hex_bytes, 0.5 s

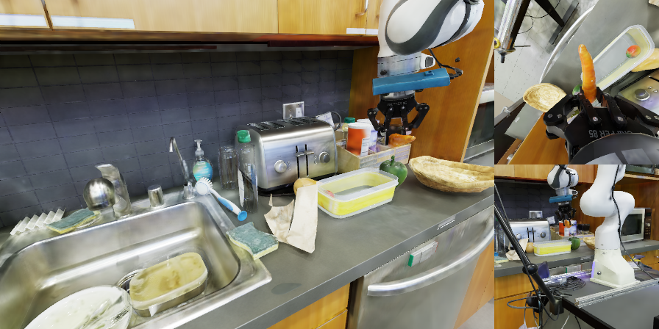R 394 180 615, 14 99 4, -90 11 42, 33. Camera 366, -2 35 94, 100 6 0

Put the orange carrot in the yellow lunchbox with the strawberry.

99B9D67D4796860C5EFFC
